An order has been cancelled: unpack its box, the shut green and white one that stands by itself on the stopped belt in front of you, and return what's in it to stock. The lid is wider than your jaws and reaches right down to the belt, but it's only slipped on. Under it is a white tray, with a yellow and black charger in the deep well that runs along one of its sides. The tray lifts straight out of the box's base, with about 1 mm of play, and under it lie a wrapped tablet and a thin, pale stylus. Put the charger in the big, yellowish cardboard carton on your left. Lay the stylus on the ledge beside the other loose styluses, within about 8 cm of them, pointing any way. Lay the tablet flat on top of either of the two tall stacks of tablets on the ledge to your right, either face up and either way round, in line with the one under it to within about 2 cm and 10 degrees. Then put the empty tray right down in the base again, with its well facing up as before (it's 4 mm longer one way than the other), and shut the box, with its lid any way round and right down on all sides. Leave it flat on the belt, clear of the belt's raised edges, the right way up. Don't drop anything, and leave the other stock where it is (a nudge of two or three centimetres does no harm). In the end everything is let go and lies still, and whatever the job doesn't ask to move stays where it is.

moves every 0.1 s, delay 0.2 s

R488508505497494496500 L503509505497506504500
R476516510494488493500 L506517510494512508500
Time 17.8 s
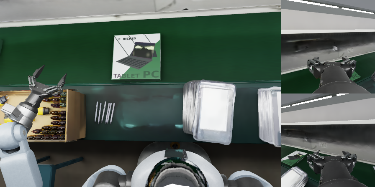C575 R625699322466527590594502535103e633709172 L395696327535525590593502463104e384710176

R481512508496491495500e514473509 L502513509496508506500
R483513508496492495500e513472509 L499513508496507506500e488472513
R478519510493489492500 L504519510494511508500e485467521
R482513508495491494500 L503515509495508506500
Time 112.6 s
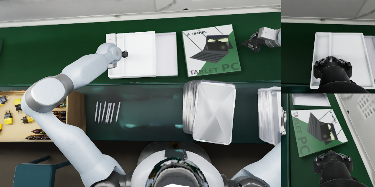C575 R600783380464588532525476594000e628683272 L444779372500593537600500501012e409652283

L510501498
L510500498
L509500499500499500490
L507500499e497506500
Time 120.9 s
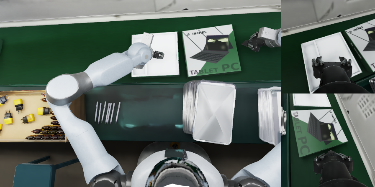C575 R600783380464588532525476594000e628683272 L489781374516590540593500463082e413673292

L520497501504517500500
L519497502503517500500e516482504
L521496502503517500500e521479505
L518494505505517501500
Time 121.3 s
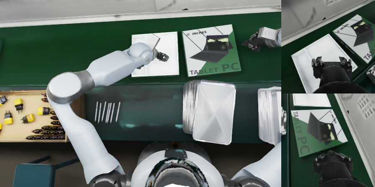C575 R600783380464588532525476594000e628683272 L498781373527588538580502440082e416670294

L518496504505517500500
L520496503504517500500
L520496503504517500500e520490505
L520497504504517499500e521491505
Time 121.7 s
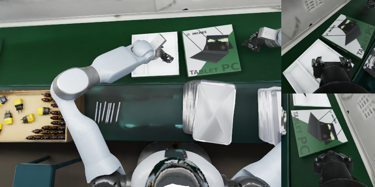C575 R600783380464588532525476594000e628683272 L507780372536587533561505421082e423665296

L518498505504517500500
L518499506504516500500
L518501505504515499500
L514503505504513499500
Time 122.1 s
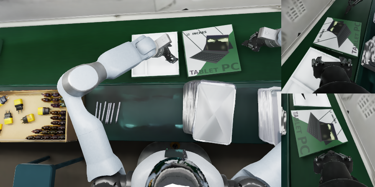C575 R600783380464588532525476594000e628683272 L516780372545586526538508408082e431663298

L510503505503510500500
L505501505502505500500e500509502
L504500505502504500500e497511502
L505501504502505499500
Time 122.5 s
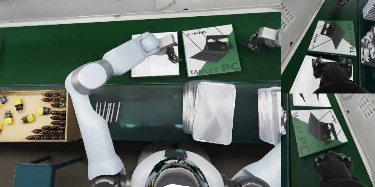C575 R600783380464588532525476594000e628683272 L522782372549585521521511403082e436666300

L508500504502506499500
L508500504502506499500
L506501505502505499500
L504502505502505500500
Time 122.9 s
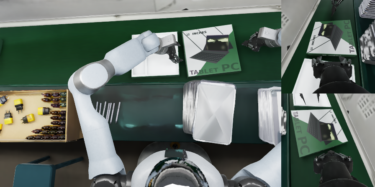C575 R600783380464588532525476594000e628683272 L524783372551584518513512402082e437669301

L503501504501503500500e499508501
L502498504e496506500
L500497504
L499496504
